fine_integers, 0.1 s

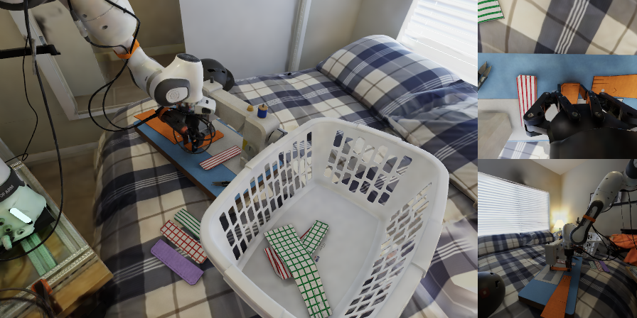R 532 -105 85, -8 6 -99, 5 100 6, 47. Camera 91 -713 732, 55 45 -70, 65 -76 2
53238,-10513,8491,-799,-30572,-942,4663

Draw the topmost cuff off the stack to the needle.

53332,-10431,7276,-973,-30728,-611,3590
